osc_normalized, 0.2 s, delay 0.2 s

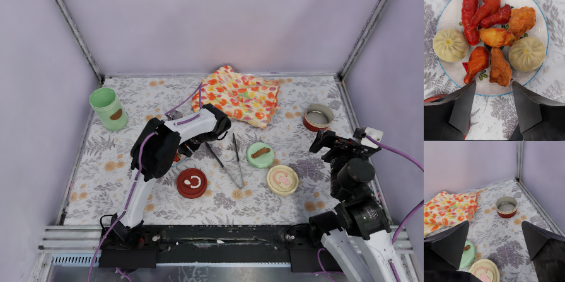R 225 -323 294, 97 -24 -1, -24 -96 -15, 87. L 337 145 61, 28 71 -65, 91 -41 -6, 58. Camera -176 19 937, 52 2 -86, 0 -100 -2

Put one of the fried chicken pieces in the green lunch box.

[0.000, 0.000, 0.000, 0.000, 0.000, 0.000, -1.00, 0.005, 0.005, -0.050, 0.000, -0.004, 0.000, -0.34]
